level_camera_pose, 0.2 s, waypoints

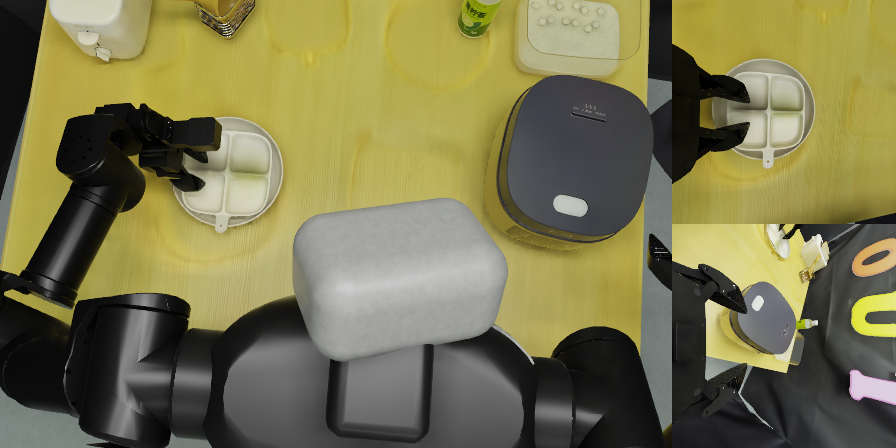R 502 986 159, -24 60 76, 95 0 30, 92. L -249 1233 295, 30 95 -7, -6 -6 -100, 37. Camera 1268, 0 99 16, 100 0 0
R626747290476560576595500530092 L438808324530595493494494400037

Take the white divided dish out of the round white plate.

L439810324530595493494494400031
